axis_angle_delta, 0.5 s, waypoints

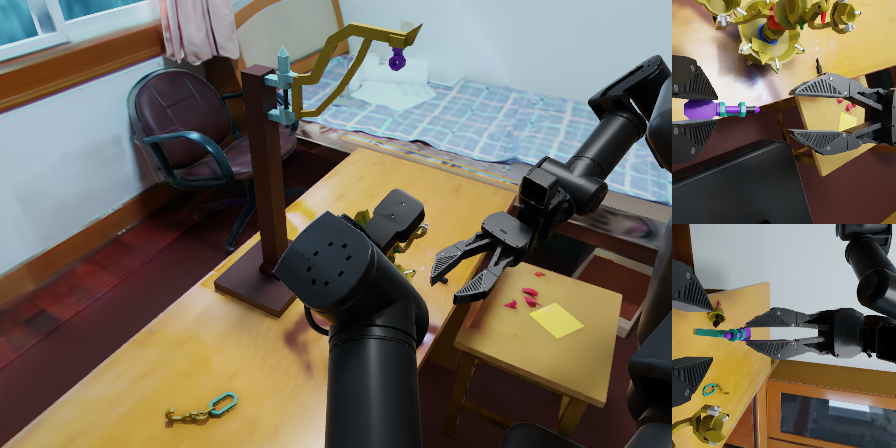R 309 22 198, 31 93 -18, 95 -30 8, 44. L 341 136 212, -6 -52 -85, -97 25 -8, 19. Camera 149 592 760, 43 -66 -61, -84 -55 0

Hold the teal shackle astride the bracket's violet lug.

right position: -0.5 0.7 -1.0; rotation: 0.44 0.89 -0.13 4.9; gripper: 4.4
left position: -0.7 -0.8 1.2; rotation: 0.01 -0.06 -1.00 2.6; gripper: 0.0
